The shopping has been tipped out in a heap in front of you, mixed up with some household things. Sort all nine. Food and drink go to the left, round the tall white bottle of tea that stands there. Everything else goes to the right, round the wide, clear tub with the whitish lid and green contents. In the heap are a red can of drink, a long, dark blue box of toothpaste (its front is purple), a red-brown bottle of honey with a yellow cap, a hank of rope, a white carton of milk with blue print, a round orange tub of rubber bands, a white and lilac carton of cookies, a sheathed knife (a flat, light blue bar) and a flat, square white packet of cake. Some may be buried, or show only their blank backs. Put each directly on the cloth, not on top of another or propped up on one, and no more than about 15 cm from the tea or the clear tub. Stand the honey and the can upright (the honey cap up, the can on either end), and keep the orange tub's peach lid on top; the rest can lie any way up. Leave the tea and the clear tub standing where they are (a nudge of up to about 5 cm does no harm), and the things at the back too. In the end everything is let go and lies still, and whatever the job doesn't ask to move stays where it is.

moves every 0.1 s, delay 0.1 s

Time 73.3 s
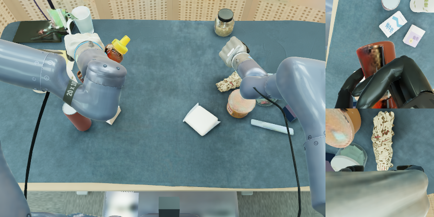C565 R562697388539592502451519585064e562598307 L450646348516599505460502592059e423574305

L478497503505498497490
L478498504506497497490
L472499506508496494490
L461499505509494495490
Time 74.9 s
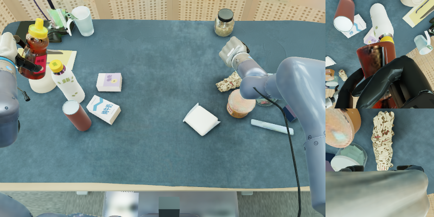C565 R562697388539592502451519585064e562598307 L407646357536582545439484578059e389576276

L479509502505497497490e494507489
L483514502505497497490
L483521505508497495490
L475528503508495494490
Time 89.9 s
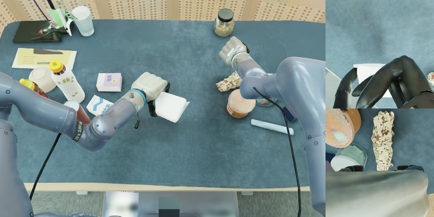C565 R562697388539592502451519585065e562598307 L489692347532594488536500593080e419608307

L469484496500487500490
L469484496500486500490e492489498
L472485496500487500490e494490498
L471486497500488501490
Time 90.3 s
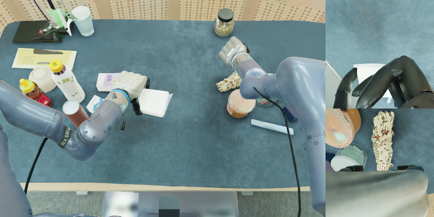C565 R562697388539592502451519585065e562598307 L478686346534594493519500598080e415605306

L469486496500487500490
L472488496500488500490
L472490496500487500490
L469490495500486500490
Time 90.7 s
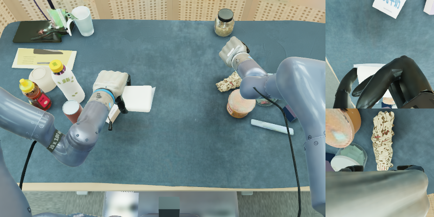C565 R562697388539592502451519585065e562598307 L466681345534594499501500600080e412602305

L471492495500488500490
L471493495500488500490
L468494495500486500490
L471495495500488500490
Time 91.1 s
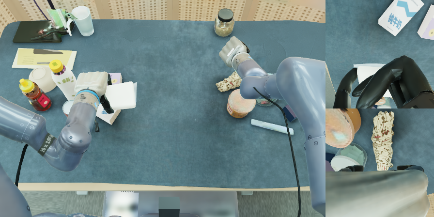C565 R562697388539592502451519585065e562598307 L453678344534594506482500598080e408601303

L471497495500488500490
L467498494500486500490
L470499494500488500490
L471499494500488500490
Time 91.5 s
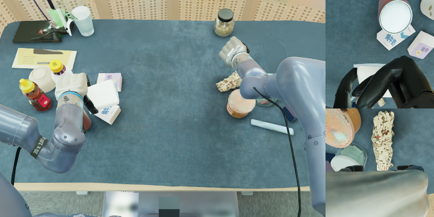C565 R562697388539592502451519585065e562598307 L441677342532594512464500593080e405602300

L467500494500487500490
L469500494500488500490
L468500494500488500490
L466500494500487500490
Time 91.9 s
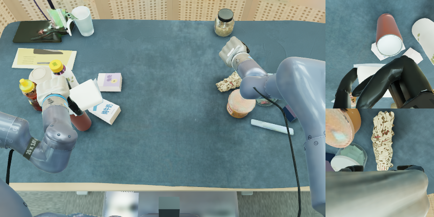C565 R562697388539592502451519585065e562598307 L428677340530594518448500586080e400601296

L466500494499487501490
L467500495500488500490
L465500495500488500490
L464501493500487500490
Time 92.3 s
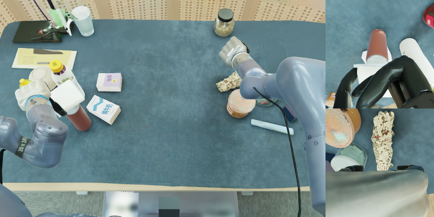C565 R562697388539592502451519585065e562598307 L414677338526594523434500575080e396600292

L479500496500492500490
L479504496500494500490
L472508496500491500490
L465510493500489500490
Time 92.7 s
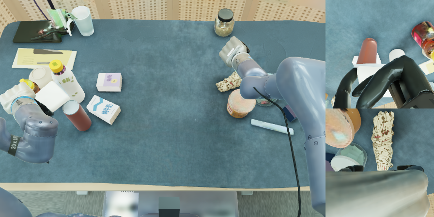C565 R562697388539592502451519585065e562598307 L401678336522594526423500564080e392599287

L474519494500490500490
L479528495500490500490
L485532495499491499490
L492534497499494500490
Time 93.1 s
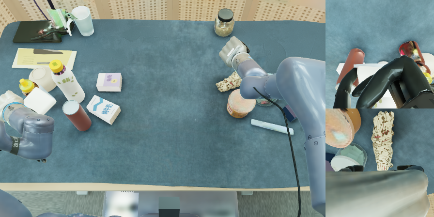C565 R562697388539592502451519585065e562598307 L391688335518594529415500552080e391605285

L500536499
L505539499499499499490
L503524499
L503523499
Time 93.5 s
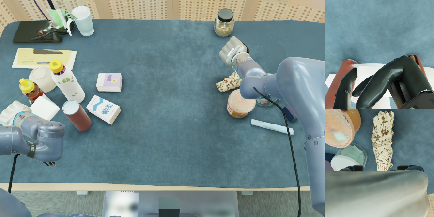C565 R562697388539592502451519585065e562598307 L391700334517594529413501550080e394615286

L502529500
L504534497
L503524498
L502519499
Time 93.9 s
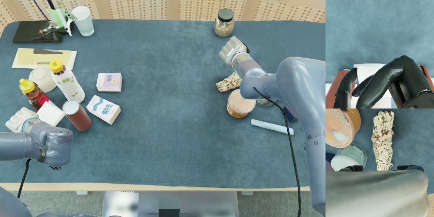C565 R562697388539592502451519585065e562598307 L392711334517594529413500550080e397622286

L501517500
L502516499
L502513499
L502511499
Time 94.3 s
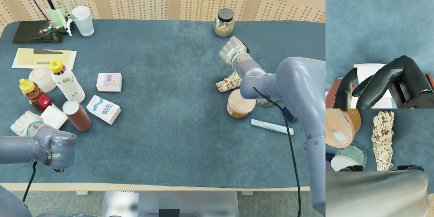C565 R562697388539592502451519585065e562598307 L392716335517594529413500550080e399626285

L501509499
L501509499
L501508499
L501508499
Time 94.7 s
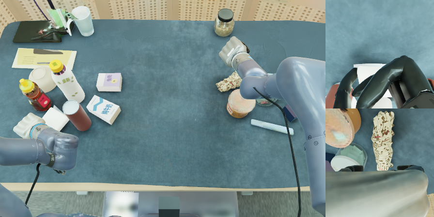C565 R562697388539592502451519585065e562598307 L392720334517594529413500550080e400628285

L501506500
L501504500500500500520
L501502500500500500520
L501501500500500500516
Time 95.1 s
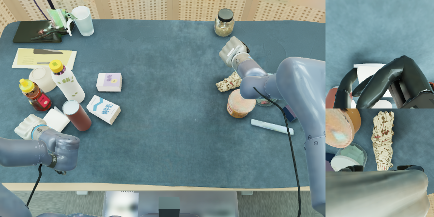C565 R562697388539592502451519585065e562598307 L392721334517594529413500549088e401629285

L501501500500500500505
hold
hold
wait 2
L498481495
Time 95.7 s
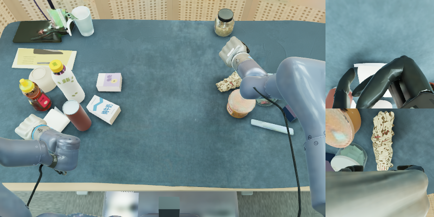C565 R562697388539592502451519585065e562598307 L392722334517594529413500549090e400628285

L496462491
L492452493
L495451496
L497471499
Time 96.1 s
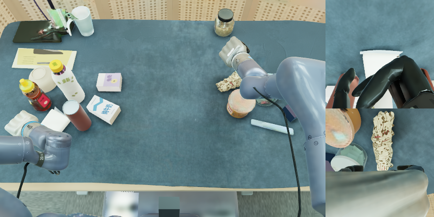C565 R562697388539592502451519585065e562598307 L391705332517594529413501550090e395620284

L498491500
hold
hold
hold
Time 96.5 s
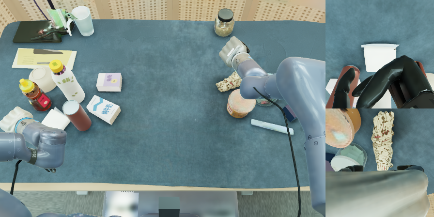C565 R562697388539592502451519585065e562598307 L390702332517594530413500549090e393616284

hold
hold
hold
hold
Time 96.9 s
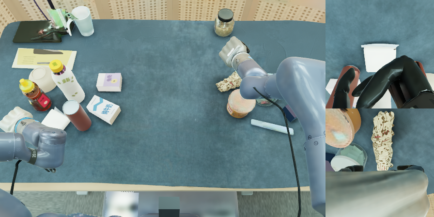C565 R562697388539592502451519585065e562598307 L390702332517594530413500549090e393616284

hold
hold
hold
hold
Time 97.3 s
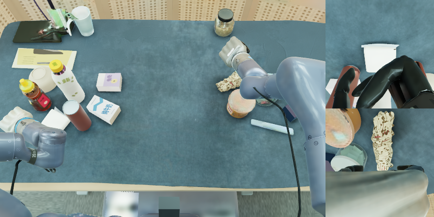C565 R562697388539592502451519585065e562598307 L390702332517594529413500549090e393616284

hold
hold
hold
hold
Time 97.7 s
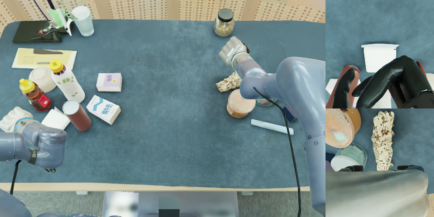C565 R562697388539592502451519585065e562598307 L390702332517594529413500549090e393616284

done
